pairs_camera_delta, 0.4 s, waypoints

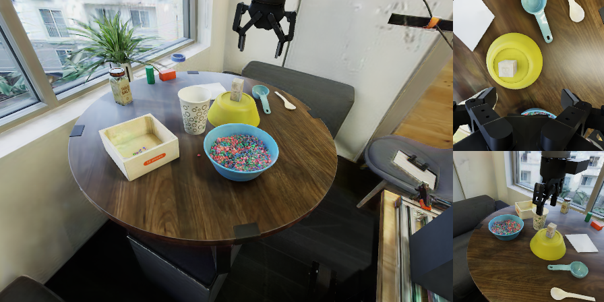R 84 -255 561, -9 74 66, 95 27 -17, 84. Camera 396, 9 -74 -67

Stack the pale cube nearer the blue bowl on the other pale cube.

position x=+0 y=-2 z=-2 rotation rx=+0.2 ry=-0.1 rz=+0.1 grip=+1
